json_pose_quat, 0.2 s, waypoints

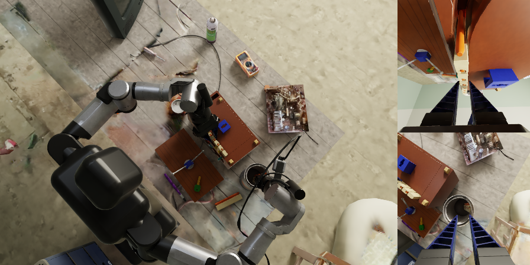R 468 -383 205, 30 30 -90, 49 -86 -12, 29. L 441 -107 156, -6 -50 -87, 99 -14 1, 26. Camera 210 -256 1451, 15 16 -97, 70 -71 -1
{"right": {"position": [0.468, -0.383, 0.205], "rotation": [0.110, -0.947, -0.237, -0.188], "gripper": 0.029}, "left": {"position": [0.441, -0.107, 0.156], "rotation": [0.173, 0.731, 0.631, -0.193], "gripper": 0.026}}

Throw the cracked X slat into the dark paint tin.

{"right": {"position": [0.468, -0.356, 0.205], "rotation": [0.119, -0.935, -0.279, -0.183], "gripper": 0.030}, "left": {"rotation": [0.172, 0.731, 0.631, -0.192], "gripper": 0.027}}
